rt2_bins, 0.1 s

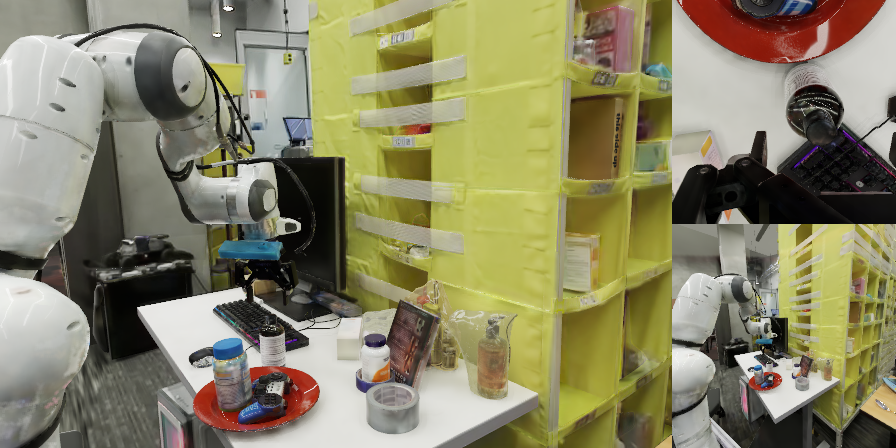R 624 184 169, 8 3 -100, -28 96 1, 87. Camera -164 -509 503, 84 53 -14, 53 -85 -4

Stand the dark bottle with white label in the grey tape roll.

0 128 128 128 128 128 128 0
